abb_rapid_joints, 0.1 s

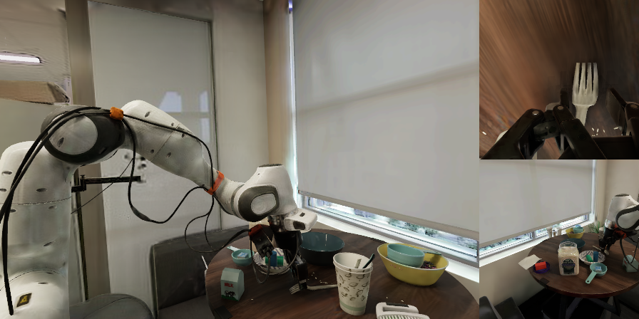R joints 10 5 -15 -124 -4 141 18, 600 -61 29, 21 -8 -98, 33 94 0, 44. Camera 167 -568 416, 45 89 -5, 89 -45 -4
MoveAbsJ [9.9,4.8,-15.0,-123.9,-4.4,141.0,17.7], vmax, fine, tool0;
g_MoveTo 43.5;

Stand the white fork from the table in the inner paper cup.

MoveAbsJ [9.7,6.7,-15.0,-123.4,-3.9,142.2,17.4], vmax, fine, tool0;
g_MoveTo 43.2;
